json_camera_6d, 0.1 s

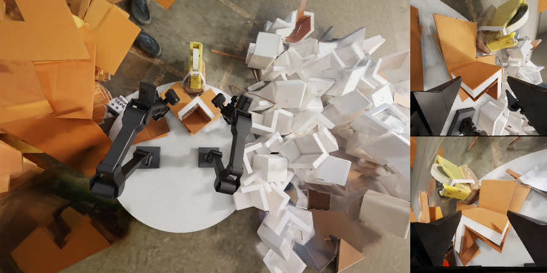R 75 -173 679, -39 -53 75, 55 52 65, 86. L -168 -169 633, 41 -36 83, 73 -42 -54, 86. Camera 867, 19 -8 -98
{"right": {"position": [0.075, -0.173, 0.679], "rotation": [0.735, -0.673, -0.085, 0.551, 0.520, 0.652], "gripper": 0.086}, "left": {"position": [-0.168, -0.169, 0.633], "rotation": [-0.546, -0.833, -0.092, 0.728, -0.417, -0.544], "gripper": 0.086}}

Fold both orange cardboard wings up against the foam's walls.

{"done": true}
